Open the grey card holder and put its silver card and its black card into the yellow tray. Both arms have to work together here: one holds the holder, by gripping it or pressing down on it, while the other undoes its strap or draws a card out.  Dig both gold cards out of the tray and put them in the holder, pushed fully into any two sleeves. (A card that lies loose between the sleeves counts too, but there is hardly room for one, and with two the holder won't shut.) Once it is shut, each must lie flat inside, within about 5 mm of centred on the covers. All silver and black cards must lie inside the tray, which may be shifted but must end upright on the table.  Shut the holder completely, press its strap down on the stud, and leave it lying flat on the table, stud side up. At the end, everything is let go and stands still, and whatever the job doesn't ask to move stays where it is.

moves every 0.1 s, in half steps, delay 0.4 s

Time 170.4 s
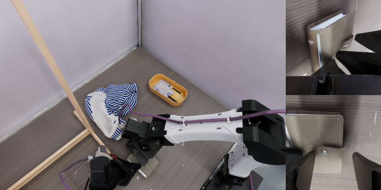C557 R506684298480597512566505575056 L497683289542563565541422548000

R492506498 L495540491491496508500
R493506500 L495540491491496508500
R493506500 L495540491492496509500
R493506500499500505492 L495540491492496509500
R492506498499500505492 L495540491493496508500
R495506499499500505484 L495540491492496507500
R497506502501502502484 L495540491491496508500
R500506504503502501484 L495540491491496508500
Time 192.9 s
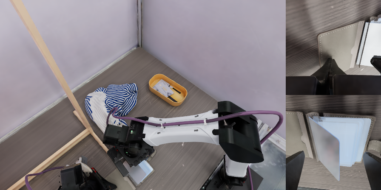C557 R495682287485599498575513565087 L475688271532584544563446557000

R502516499498496501500 L505514493
R499516498498494504500 L505516493
R493514500499494505500 L505516493
R490514499499496505500 L505516493
R488514500499498505500 L505516493
R487510501 L505516493
R488510500 L505516493
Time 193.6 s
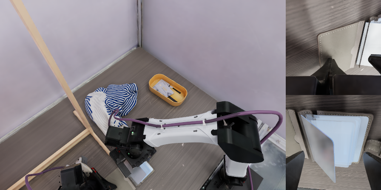C557 R497684287487599498574511566087 L475688271532584544563446557000

R488506500 L505516493
R490504499 L505516493
R490504499 L505516493
R490504499 L505516493
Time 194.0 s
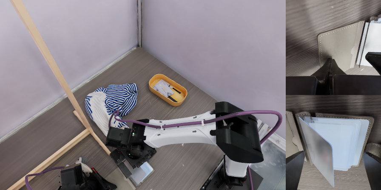C557 R497686287486599498574512566087 L475688271532584545563446557000

R493502500 L505516493
R495502499 L505516493
L505516493
R493498495 L505516493
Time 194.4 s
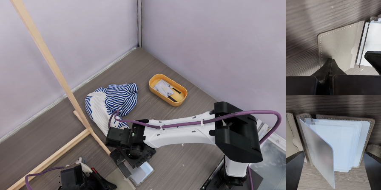C557 R496686287485599498574512567087 L475688271531584545563446557000

R491498492 L505516493
R491498492 L505516493
R486498487 L505516493
R481498483 L505516493
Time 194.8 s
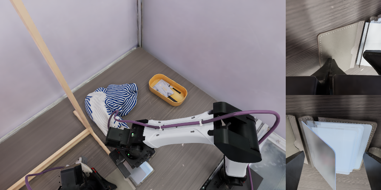C557 R496687287485599498573513567087 L475688271531584545563446557000

R481498483 L505516493
R482498485 L505516493
R482496485 L505516493
R482496485496502505500 L505516493
R482496485496502505500 L505516493
R482496485496502505500 L505516493
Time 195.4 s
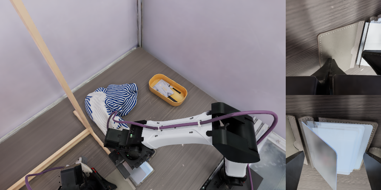C557 R496687287486599499573511568087 L475688271531584545563446557000

R482496485496502505500 L505516493
R483496487496502505500 L505516493
R483496487494502506500 L505516493
R483496487494502506500 L505516493
R480494486494502506500 L505516493
